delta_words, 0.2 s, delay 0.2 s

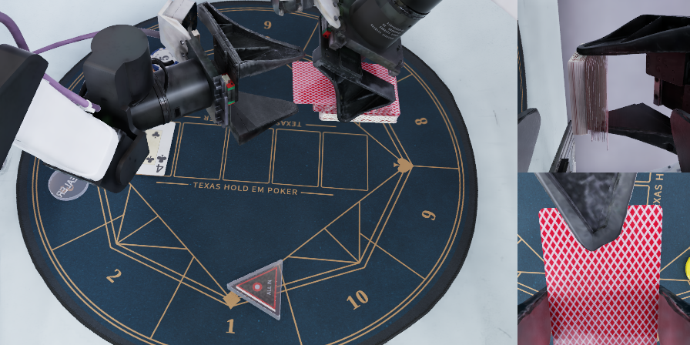R 92 589 513, -56 83 0, 2 2 100, 63. L 29 581 519, 89 3 45, 3 -100 -1, 86. Camera 731, 0 83 56, 100 0 0

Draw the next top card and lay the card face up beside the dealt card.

R down 1 tipaway 0 close 7 L left 1 down 2 near 1 tipnear 1
